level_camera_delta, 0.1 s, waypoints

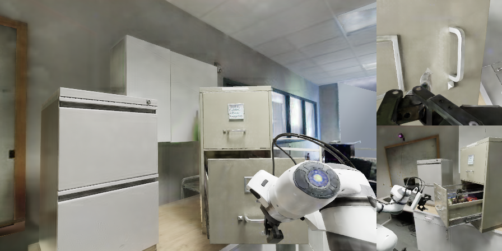R 232 271 630, 1 55 83, -4 83 -55, 89. Camera 525, 0 -4 100, 100 1 0

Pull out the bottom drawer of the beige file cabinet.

R508508490496501496499
